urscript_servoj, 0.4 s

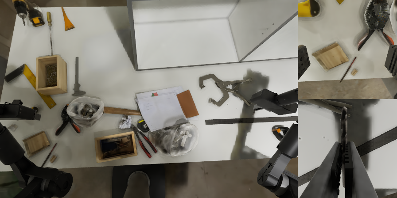R joints -66 66 113 -86 11 118 2, 536 -599 98, 0 -1 -100, -47 -88 1, 4. L joints -121 -108 87 -107 23 137 11, 485 421 189, 0 -2 -100, -1 -100 2, 80. Camera 381 -52 870, 25 -3 -97, -1 -100 3
servoj([-1.1437, 1.1552, 1.9719, -1.5074, 0.1942, 2.0567, 0.0419]) # right
rq_move(241) # right
servoj([-2.1167, -1.8867, 1.5157, -1.8676, 0.4020, 2.3852, 0.1914]) # left
rq_move(0) # left

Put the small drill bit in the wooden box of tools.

servoj([-1.1389, 1.2960, 1.8875, -1.7928, 0.1213, 2.2725, 0.2209]) # right
rq_move(255) # right
servoj([-2.1195, -1.8828, 1.5117, -1.8636, 0.3989, 2.3835, 0.1926]) # left
